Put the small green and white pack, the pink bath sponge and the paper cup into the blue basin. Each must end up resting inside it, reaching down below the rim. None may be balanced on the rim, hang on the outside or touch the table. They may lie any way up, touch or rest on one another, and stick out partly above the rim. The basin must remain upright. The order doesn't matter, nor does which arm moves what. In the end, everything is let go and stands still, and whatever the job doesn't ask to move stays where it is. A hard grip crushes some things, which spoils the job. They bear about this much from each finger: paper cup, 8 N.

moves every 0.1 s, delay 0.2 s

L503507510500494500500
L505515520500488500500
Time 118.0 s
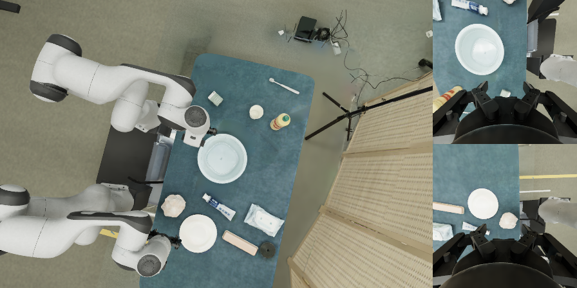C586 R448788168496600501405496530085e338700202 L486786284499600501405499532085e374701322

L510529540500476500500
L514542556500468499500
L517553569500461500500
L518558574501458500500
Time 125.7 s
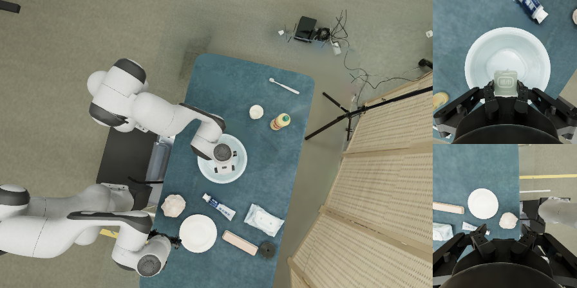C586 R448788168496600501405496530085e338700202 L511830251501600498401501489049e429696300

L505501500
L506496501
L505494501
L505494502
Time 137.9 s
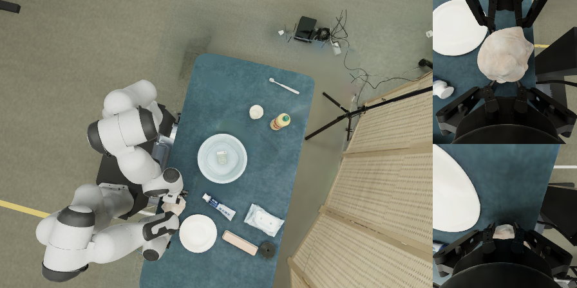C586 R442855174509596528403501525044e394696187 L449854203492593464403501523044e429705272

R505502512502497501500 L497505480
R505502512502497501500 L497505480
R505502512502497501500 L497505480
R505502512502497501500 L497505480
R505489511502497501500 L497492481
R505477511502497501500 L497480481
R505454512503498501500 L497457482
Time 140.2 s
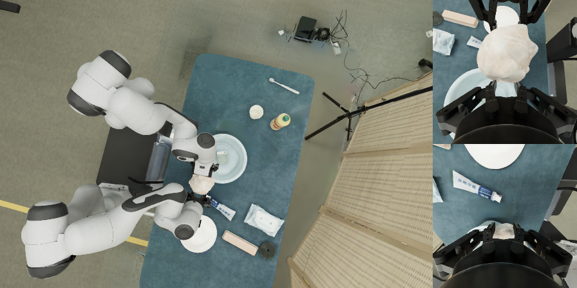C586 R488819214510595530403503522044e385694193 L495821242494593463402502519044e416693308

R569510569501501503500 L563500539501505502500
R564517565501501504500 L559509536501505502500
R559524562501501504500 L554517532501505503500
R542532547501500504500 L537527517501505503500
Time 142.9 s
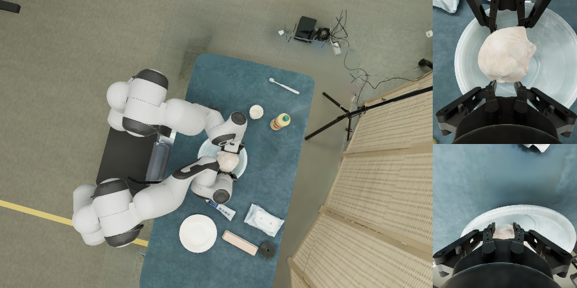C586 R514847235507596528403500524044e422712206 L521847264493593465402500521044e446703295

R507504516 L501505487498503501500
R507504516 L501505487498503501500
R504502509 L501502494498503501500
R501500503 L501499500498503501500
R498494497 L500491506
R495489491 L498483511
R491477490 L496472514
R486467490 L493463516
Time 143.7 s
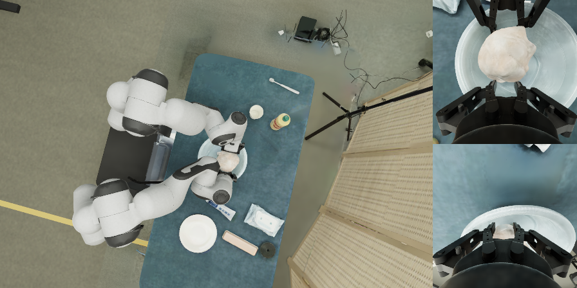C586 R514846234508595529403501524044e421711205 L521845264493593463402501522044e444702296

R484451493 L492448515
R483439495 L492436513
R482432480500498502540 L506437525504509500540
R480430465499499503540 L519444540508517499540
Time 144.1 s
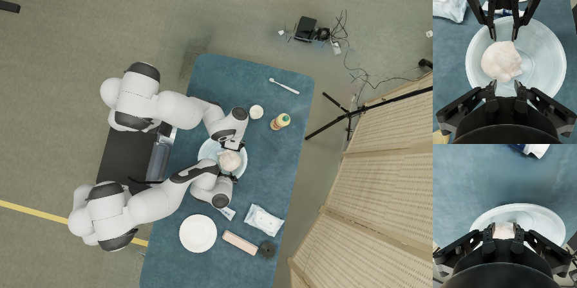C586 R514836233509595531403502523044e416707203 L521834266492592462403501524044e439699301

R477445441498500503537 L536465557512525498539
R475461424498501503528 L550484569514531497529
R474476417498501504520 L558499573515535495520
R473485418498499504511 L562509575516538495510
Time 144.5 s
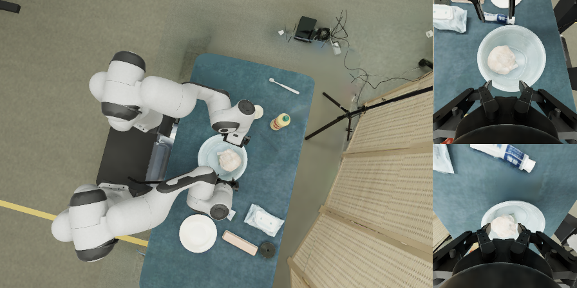C586 R512816219510594532403502524079e404700197 L530817279490596473412504547079e434697306

R476491435498498503500 L564513574516539494500
R480494452498498503500 L565513573515539493500
R483497474498497503500 L564516571513538493500
R486500489498497503500 L563519570512537492500
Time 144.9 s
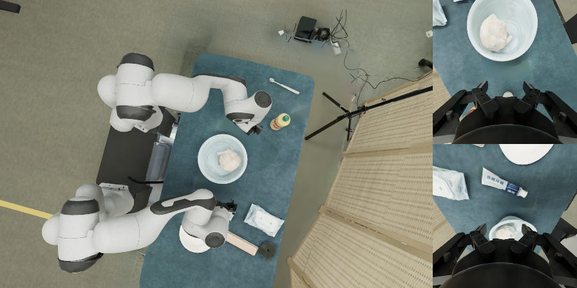C586 R509812200510594532403502525085e399698192 L544817296493599487432504573085e442700305

R487501496498497503500 L552534558510529493500
R488502497498497503500 L541547546508522494500
R488501497498497503500 L526551529506513497500
R489501497498497503500 L517548517504508499500
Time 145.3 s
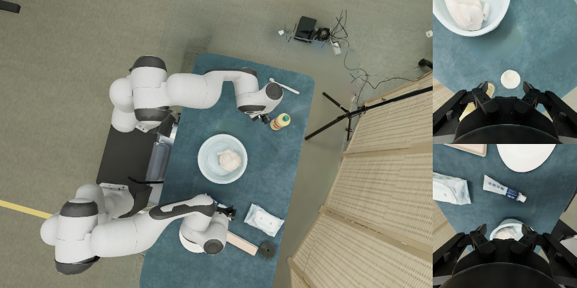C586 R508812198509595531403501525085e398697192 L558824313499600497458503591085e453706305

R491500497 L513533509503505500500
R494499497 L511519506502503500500
R496499498 L511509507
R498499498 L510504508
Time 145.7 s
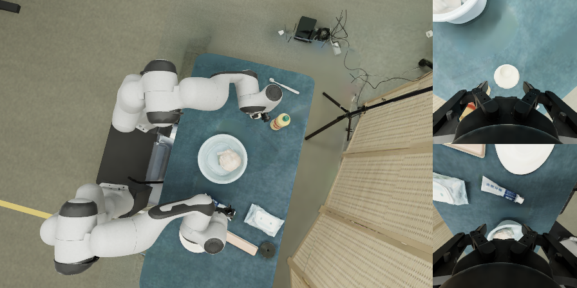C586 R506812198507595530402500522085e398697191 L559833314499600499462500592085e458709304

L509504508
L508505508
L507506508
L505506506
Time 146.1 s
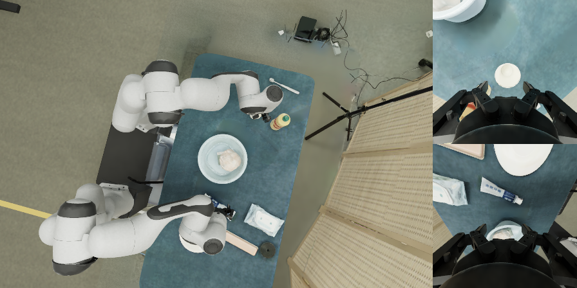C586 R505812197507595530402500522085e397697191 L561833315500600499462501593085e459710304

L503504503
L502502501
hold
L500498500
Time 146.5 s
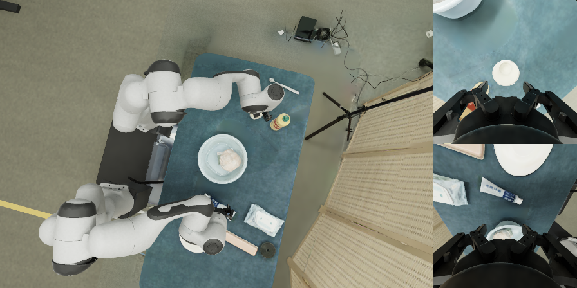C586 R505812198506595530402500522085e397697191 L562835316499600500463500593085e461711305

L499498500
L498498501
L498498500
L498499500
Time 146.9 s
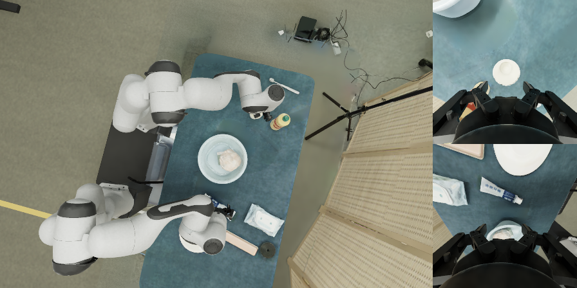C586 R505812198506595530403499523085e397697191 L563835316499600500464500593085e461712305

L498499500
L498499500
L498499500
L498499500
L498499500
L498499500
L498499500
L498499500
L498499500
L498499500
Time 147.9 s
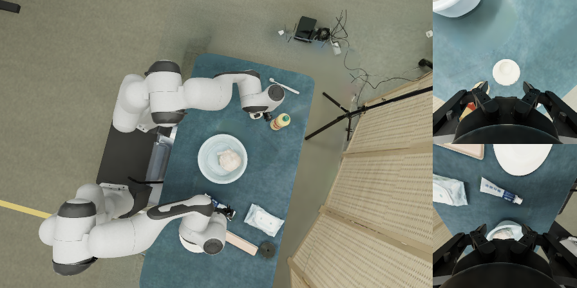C586 R505812198506595530403499523085e397697191 L562835316500600500463500593085e461711305

hold
hold
L498509499
L496518499
L495526498
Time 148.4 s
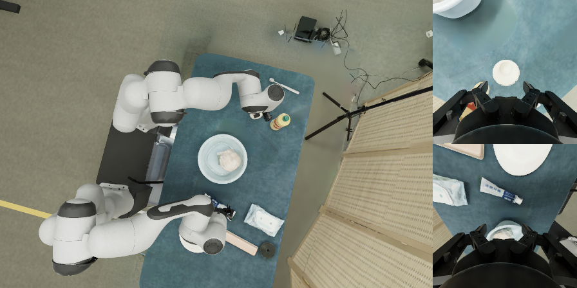C586 R505812198506595530403499523085e397697191 L562835316499600500463500593085e461711305

L495532496
L495533495
L495533494
L495530494
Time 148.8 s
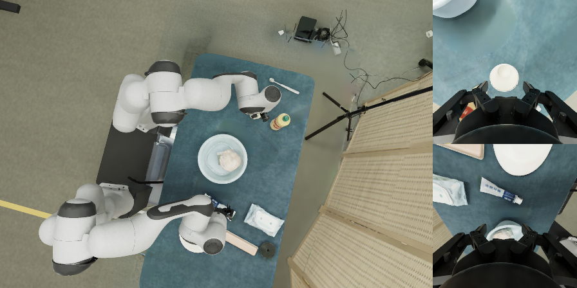C586 R505812198506595530403499523085e397697191 L558842316499600501463499593085e462712304

L495527494
L499519495
L502513496
L504508497
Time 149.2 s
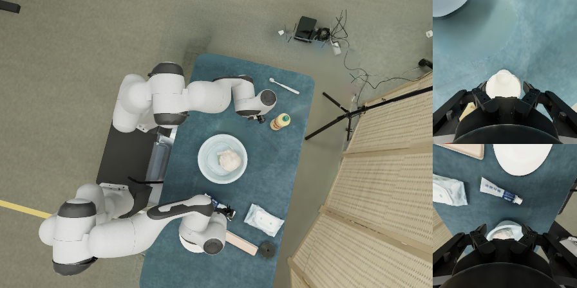C586 R505812198506595530403499523085e397697191 L556848315499600502464498593085e463714304

L506506497
L506506497
L505506497
L504505498
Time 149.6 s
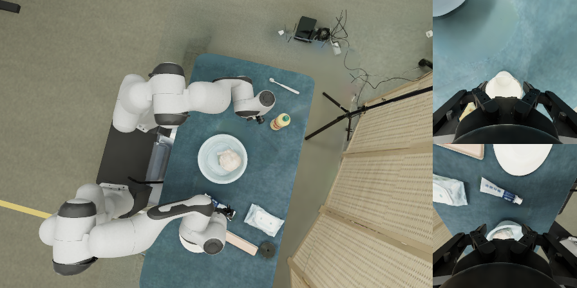C586 R506812198506595530403499523085e397697191 L556848315499600501463499593085e464714304

L504503499
L504501500
L504500501
L502499501
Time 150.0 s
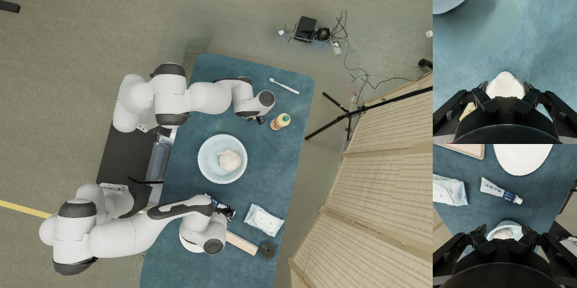C586 R506812198506595530403499523085e397697191 L556850314499600500462500593085e465715304

hold
hold
hold
hold
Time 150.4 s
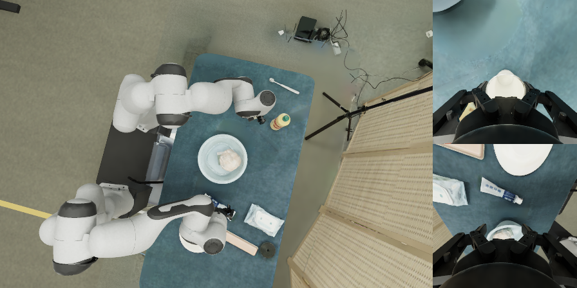C586 R506812198506595530403499523085e397697191 L557850315500600500463500593085e465715304

hold
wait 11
L500499500500500500482
L500499500500500500482
L500499500500500500485
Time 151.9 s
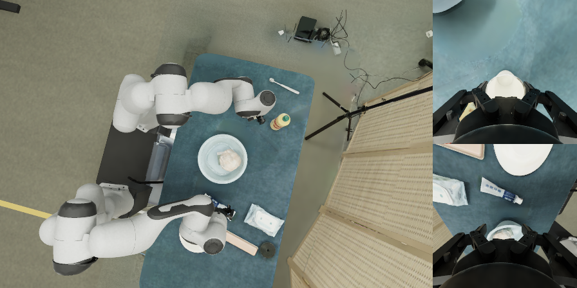C586 R506812198507595530403500523085e397697191 L557850314499600500463500593082e465715304

L500499500500500500495
hold
hold
hold
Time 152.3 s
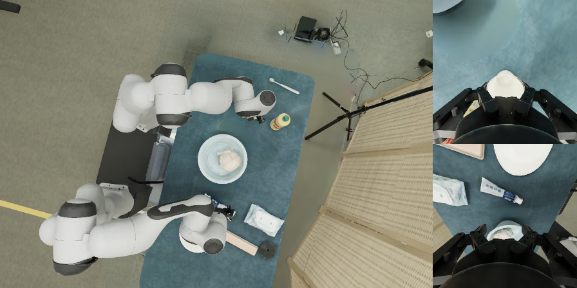C586 R506812198507595530403500523085e397697191 L557850314499600500463500593067e464714304

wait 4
L500487500
L500475500
L500452500
L500434501
L492423496
L485420490502501499500
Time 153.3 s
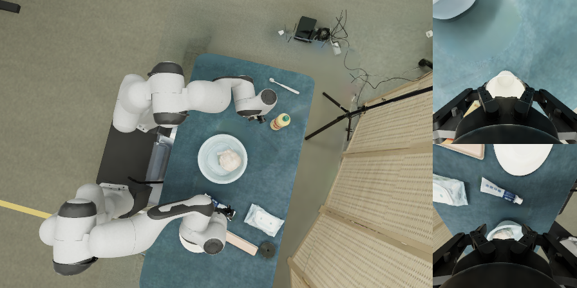C586 R506812198507595530403500523085e397697191 L557838313499600498464502593067e458710305

L469436474503502499500
L455453461503502500500
L443476450503503500500
L437492445503503500500
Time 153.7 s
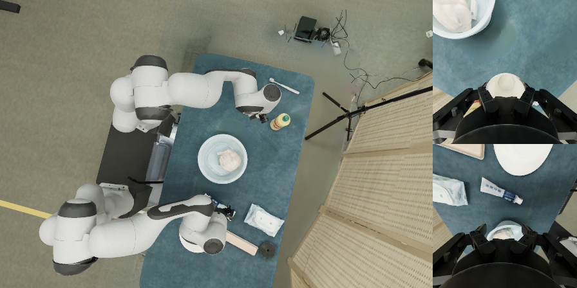C586 R506812198507595530403500523085e397697191 L552817305500600497467502594067e446702306

L435500444503503500500
L436503445503503499500
L440502446503503497500
L442501447502503496500
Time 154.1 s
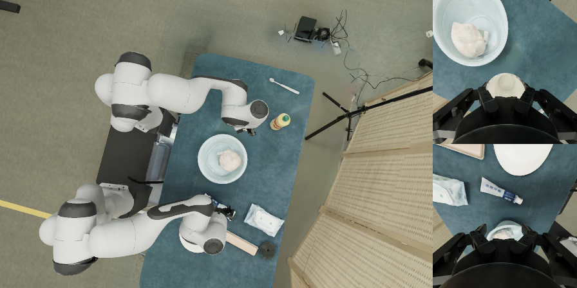C586 R506812198507595530403500523085e397697191 L536816289496600498470501596067e434697306

L443500447502503495500
L444500447502503495500
L445501447502503495500
L446501446501503495500
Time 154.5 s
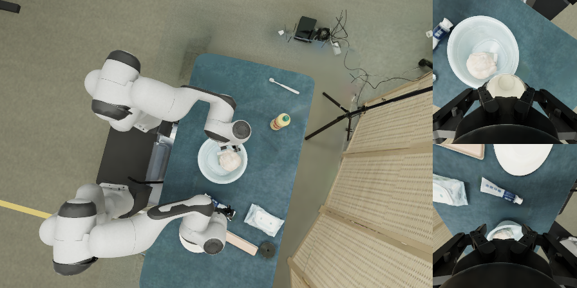C586 R506812198507595530403500523085e397697191 L518816271496600499475500597067e424694306

L449504449501503495500
L452507451501503495500
L467516466500502496500
L481523480500500496500
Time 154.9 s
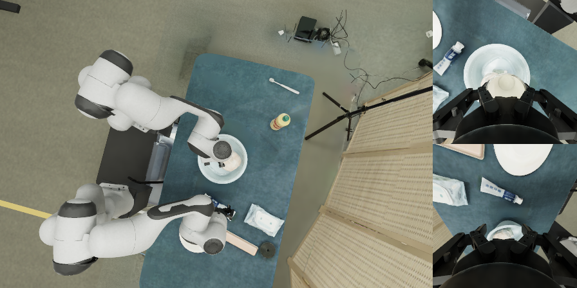C586 R506812198507595530403500523085e397697191 L502816254496600500480499598067e417693307

L494521493499499497500
L502516500499498497500
L505511500499498497500
L506507499499498497500
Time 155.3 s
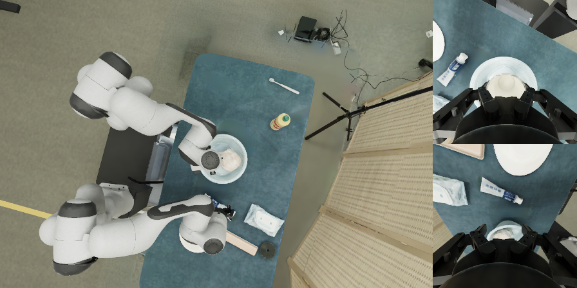C586 R506812198507595530403500523085e397697191 L495820250497600501482499598067e415693306

L506506499499498497500
L505506499499498497500
L504506500
L503505501
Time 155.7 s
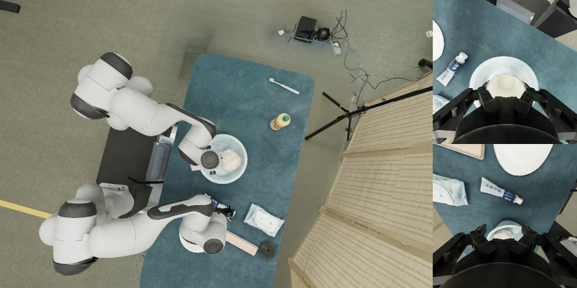C586 R506812198507595530403500523085e397697191 L496821249499600500481500598067e416693306

L502503501
hold
hold
hold
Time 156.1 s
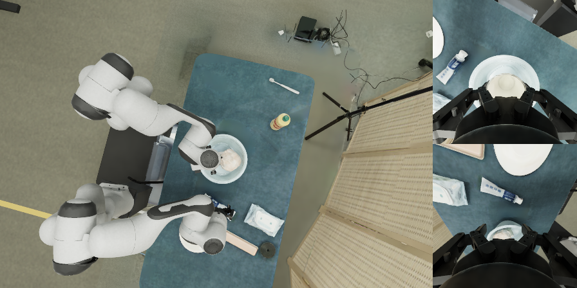C586 R506812198507595530403500523085e397697191 L497822249500600499480501598067e417693305

hold
hold
hold
hold
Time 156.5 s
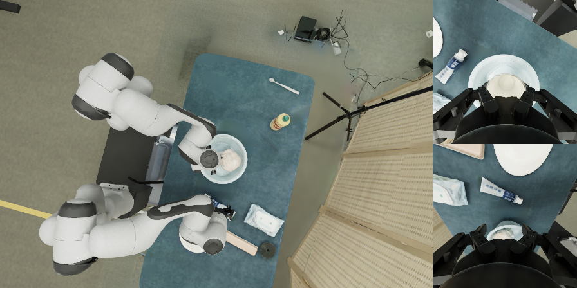C586 R506812198507595530403500523085e397697191 L497822249500600500480500598067e417693305

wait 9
L500512499
L501525499
L501542499
L501556499
L500558500
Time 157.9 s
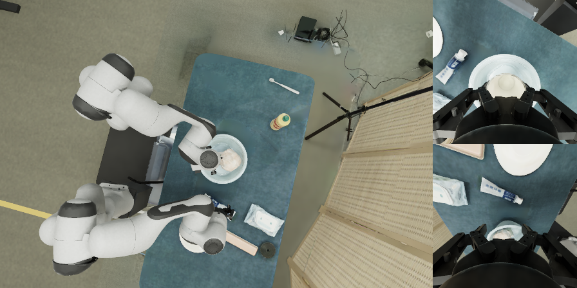C586 R506812198507595530403500523085e397697191 L497825249501600499480501598067e420694303

L499555500
L500544500
L500535500
L500527500
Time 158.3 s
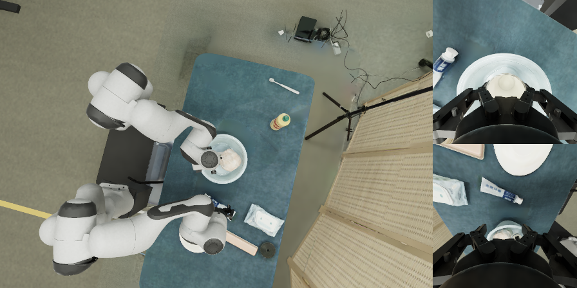C586 R506812198507595530403500523085e397697191 L497841249500600500480500598067e429696297

L500523500
L500517500
L500512500
L501509501500500500518
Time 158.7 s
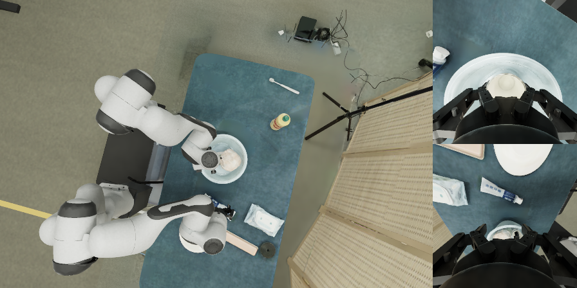C586 R506812198507595530403500523085e397697191 L497846249500600500480500598067e433698294

L501509501500500500518
L501509501500500500516
L500507501501500501506
L501504501
